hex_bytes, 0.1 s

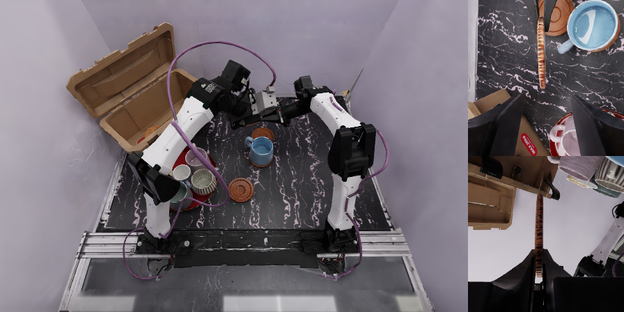R 90 641 549, -86 50 2, 19 37 -91, 7. L 16 571 498, 49 77 41, 19 36 -91, 49. Camera 852, -2 86 51, 100 3 0

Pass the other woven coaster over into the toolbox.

8007FB800800800800FFF7FD7FE7FC800800800755
